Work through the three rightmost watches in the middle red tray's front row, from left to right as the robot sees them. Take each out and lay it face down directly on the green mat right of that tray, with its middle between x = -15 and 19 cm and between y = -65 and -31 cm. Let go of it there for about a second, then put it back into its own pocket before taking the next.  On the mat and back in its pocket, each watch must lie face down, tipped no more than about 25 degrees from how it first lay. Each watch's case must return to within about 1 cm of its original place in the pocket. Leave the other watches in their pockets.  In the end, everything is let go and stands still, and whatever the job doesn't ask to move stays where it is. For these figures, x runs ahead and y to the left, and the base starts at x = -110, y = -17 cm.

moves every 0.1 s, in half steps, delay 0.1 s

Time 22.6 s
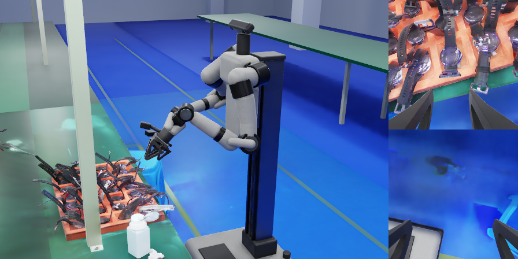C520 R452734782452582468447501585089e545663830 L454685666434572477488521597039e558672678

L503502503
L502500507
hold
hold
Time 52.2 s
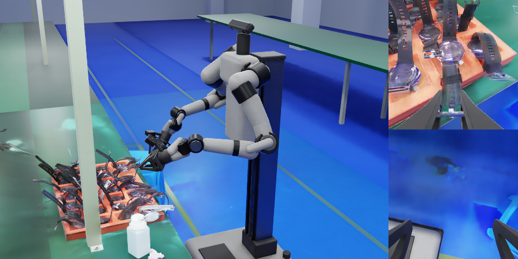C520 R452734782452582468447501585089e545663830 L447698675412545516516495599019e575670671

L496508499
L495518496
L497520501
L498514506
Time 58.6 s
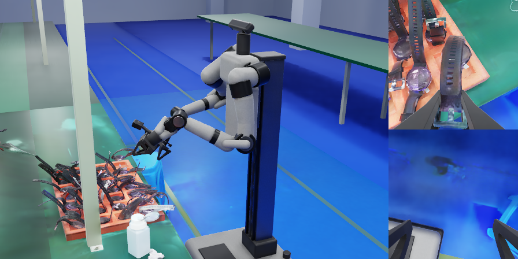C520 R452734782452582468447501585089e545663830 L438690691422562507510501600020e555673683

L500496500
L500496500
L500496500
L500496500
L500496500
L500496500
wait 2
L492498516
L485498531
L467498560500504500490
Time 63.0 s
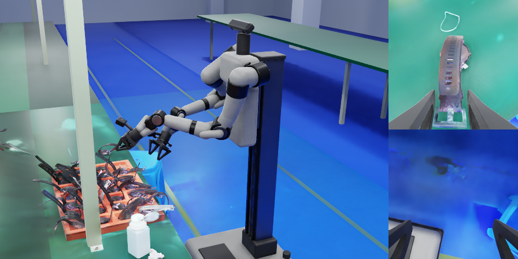C520 R452734782452582468447501585089e545663830 L415702735423562513518502598021e533669712

L500500500498500499481
L500500500498500499481
L500500500500500500481
L500478500
L500458500
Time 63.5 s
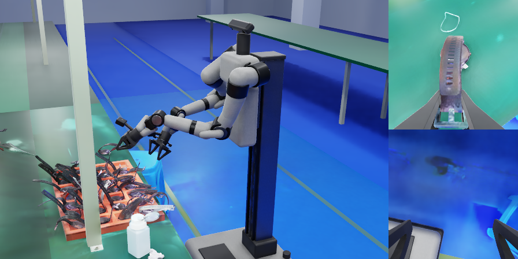C520 R452734782452582468447501585089e545663830 L415702735423562513518502598020e533669711

L513432481
L526418471
L539442435499498502490
L554486411498496499490
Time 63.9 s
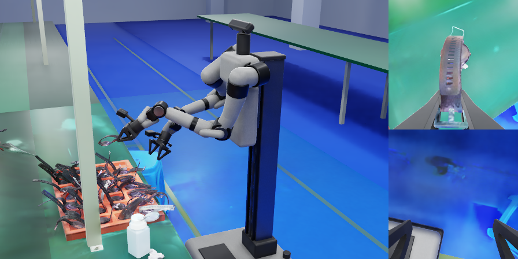C520 R452734782452582468447501585089e545663830 L418686729421560513517501599020e536670708

L562510399497494497490
L564518400498496495490
L559510409499498496490
L558508406499496497490
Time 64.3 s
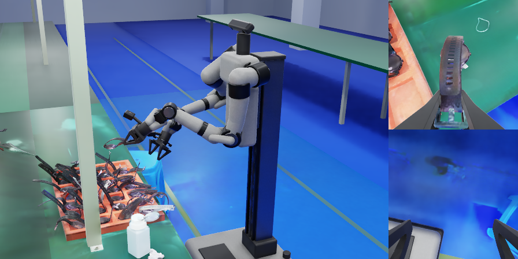C520 R452734782452582468447501585089e545663830 L429687708421561510513502599020e545674699

L554508417
L551510425499498496490
L536518447
L526524465
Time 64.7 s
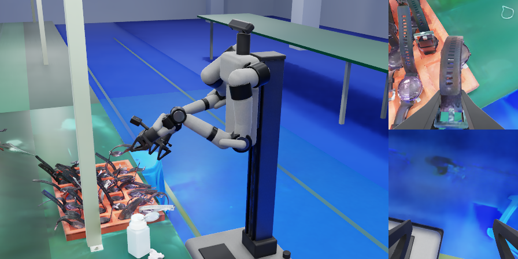C520 R452734782452582468447501585089e545663830 L437688694421561507510502599020e553676692

L516528487
L508520495
L503512497
L503512499
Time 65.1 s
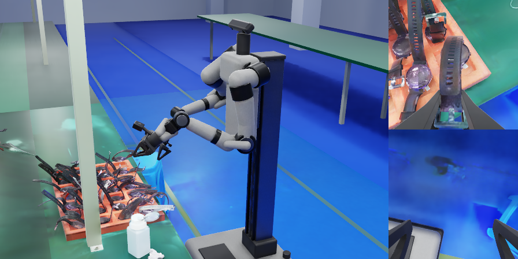C520 R452734782452582468447501585089e545663830 L439692690422562507511502599020e557677690

L504510501
L502506501
L502504501
hold
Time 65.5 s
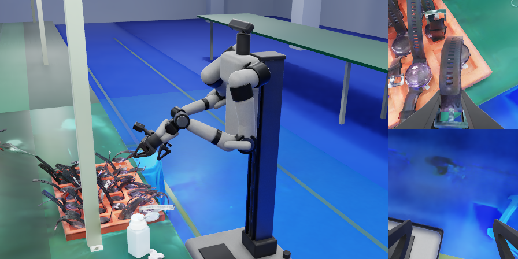C520 R452734782452582468447501585089e545663830 L439692690422562507511502599020e557677690

hold
hold
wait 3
L501506496500498500490
L503514491500496500490
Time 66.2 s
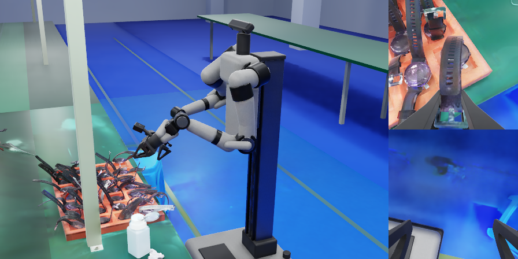C520 R452734782452582468447501585089e545663830 L439693690422562508511502599020e558677690

L505524493
L503528497
L501524496
L503518492
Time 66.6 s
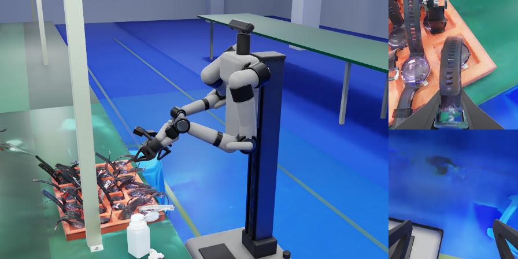C520 R452734782452582468447501585089e545663830 L440698690422562508510501599020e559677691

L503510492
L502506494
L502504494
L502502494
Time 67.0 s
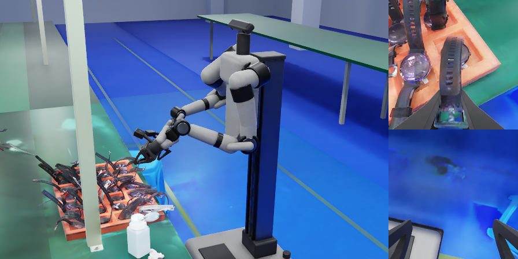C520 R452734782452582468447501585089e545663830 L440699689422562507510501599020e559677691

L502502494498498499519
L502502494498498499519
L502502494498498499517
hold
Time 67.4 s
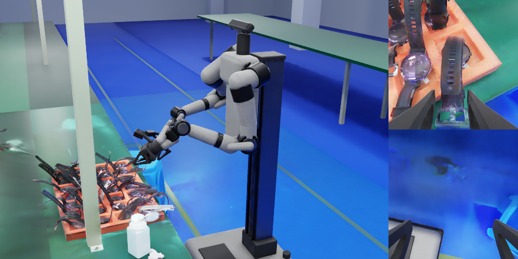C520 R452734782452582468447501585089e545663830 L440699689422562507510501600036e560678691

hold
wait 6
L511480500
L522462499
L533438502
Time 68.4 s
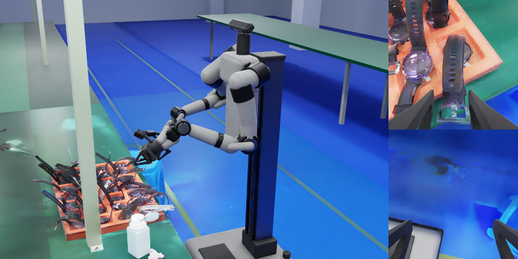C520 R452734782452582468447501585089e545663830 L442697688422562506509502600037e560678691

L540426506503498499500
L534436510
L524450517503498497500
L515468518502498494500
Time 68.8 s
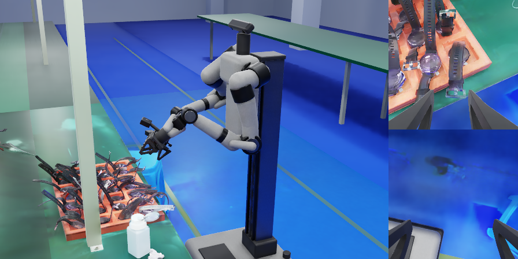C520 R452734782452582468447501585089e545663830 L449686688423563504506502600037e562678691

L510472514
L501474509
L502480507
L502486507e493494491
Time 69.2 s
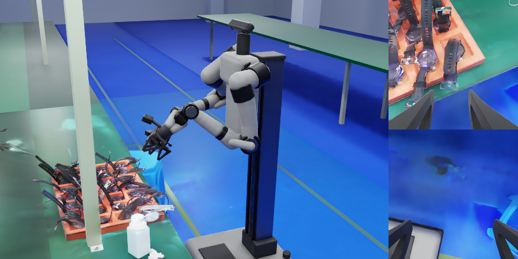C520 R452734782452582468447501585089e545663830 L450684690424565503505502600037e561678691

L500486506e493494489
L498490506
L499492502
L499492502
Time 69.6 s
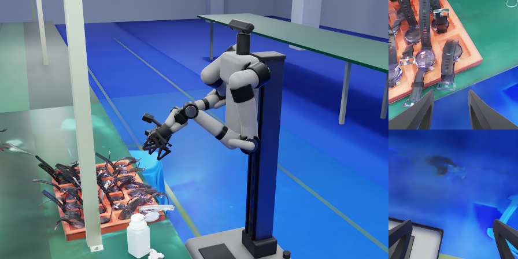C520 R452734782452582468447501585089e545663830 L450683691424564503505501600037e561677690

L499492504
L499494502
L501496503
hold
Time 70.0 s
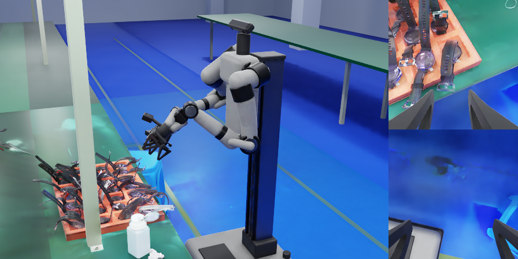C520 R452734782452582468447501585089e545663830 L450682691423564504506501600037e561677690

hold
hold
hold
hold
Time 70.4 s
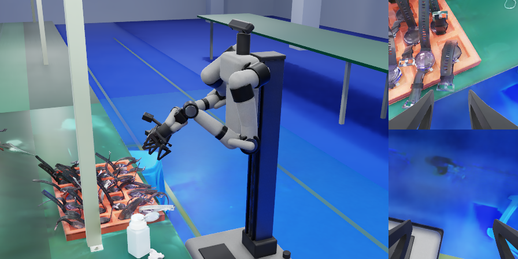C520 R452734782452582468447501585089e545663830 L450682691423564504506501600037e561677690

hold
hold
hold
hold
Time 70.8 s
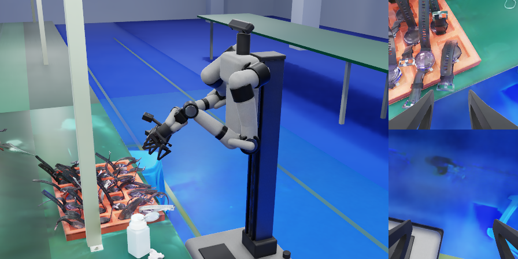C520 R452734782452582468447501585089e545663830 L450682691423564504506501600037e561677690

hold
hold
hold
hold
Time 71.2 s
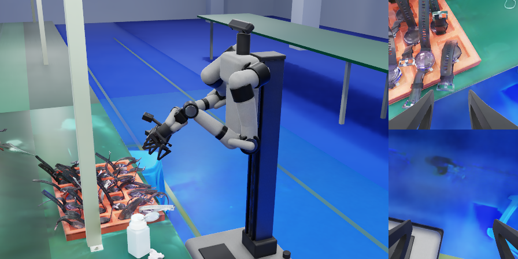C520 R452734782452582468447501585089e545663830 L450682691423564504506501600037e561677690

done
